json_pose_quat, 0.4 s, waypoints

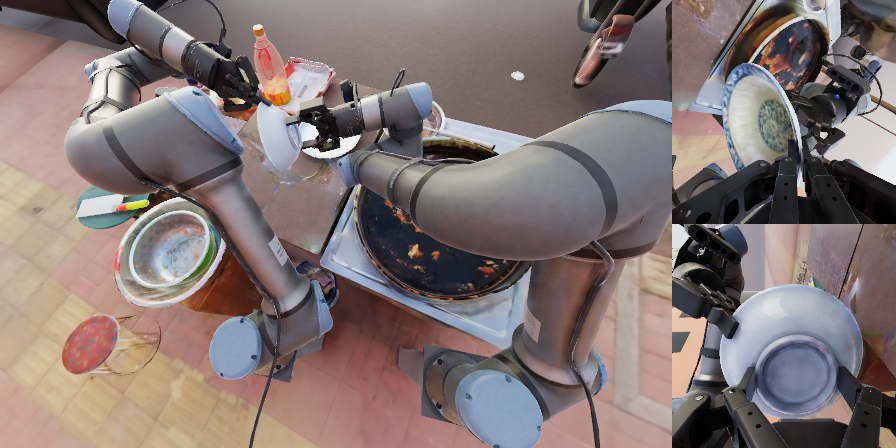R 492 229 311, -24 96 -17, 4 -17 -98, 79. L 519 291 373, -16 -86 -49, 48 -50 72, 6. Camera 76 -1 759, 39 16 -91, 19 -98 -10
{"right": {"position": [0.492, 0.229, 0.311], "rotation": [0.638, -0.760, -0.094, 0.078], "gripper": 0.079}, "left": {"position": [0.519, 0.291, 0.373], "rotation": [0.465, 0.845, 0.180, -0.194], "gripper": 0.006}}

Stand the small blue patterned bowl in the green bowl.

{"right": {"position": [0.494, 0.221, 0.317], "rotation": [0.635, -0.763, -0.094, 0.078], "gripper": 0.088}, "left": {"position": [0.519, 0.290, 0.373], "rotation": [0.465, 0.844, 0.180, -0.196], "gripper": 0.000}}
